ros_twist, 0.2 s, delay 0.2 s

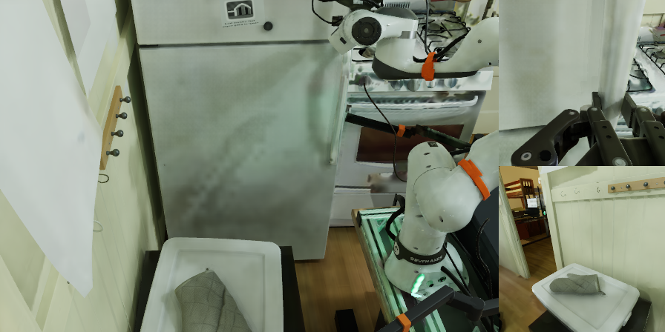R 84 -602 806, -16 -93 -34, -99 17 -1, 28. Camera 508 821 1460, -6 -76 -65, -100 8 0

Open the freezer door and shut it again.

twist: {linear: {x: -0.003, y: -0.003, z: 0.000}, angular: {x: -0.02, y: -0.03, z: 0.01}}
gripper: {position: 0.062}
